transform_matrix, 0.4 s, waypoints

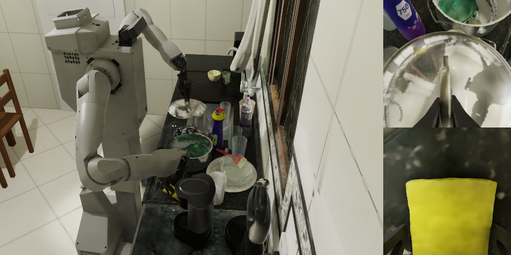R 356 -252 23, -15 8 -98, 48 88 0, 87. L 324 276 230, 29 -51 -81, -88 -48 0, 13. Camera 646 -1518 1281, -14 81 -56, 99 16 0
right matrix: -0.865 0.478 -0.153 0.356 0.471 0.878 0.082 -0.252 0.174 -0.001 -0.985 0.023; gripper: 0.087
left matrix: 0.387 -0.877 0.285 0.324 -0.712 -0.481 -0.512 0.276 0.586 -0.005 -0.810 0.230; gripper: 0.013

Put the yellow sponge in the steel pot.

right matrix: -0.865 0.478 -0.154 0.356 0.471 0.878 0.084 -0.251 0.175 0.000 -0.985 0.023; gripper: 0.072
left matrix: 0.388 -0.877 0.285 0.324 -0.711 -0.481 -0.512 0.276 0.586 -0.004 -0.810 0.230; gripper: 0.000
